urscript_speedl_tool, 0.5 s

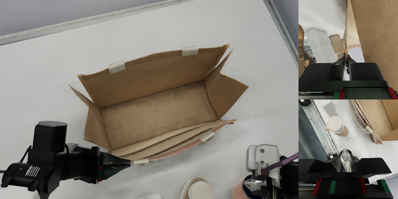R 222 622 33, -67 74 5, 17 8 98, 32. L -67 686 86, 71 68 19, 4 -30 95, 3. Camera 818, -1 94 34, 100 1 0

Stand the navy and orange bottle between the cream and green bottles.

speedl(in_tool([-0.037, 0.001, 0.033, -0.01, 0.01, 0.00]), a=5) # right
rq_move(255) # right
speedl(in_tool([0.000, 0.000, 0.000, 0.00, 0.00, 0.00]), a=5) # left
rq_move(253) # left
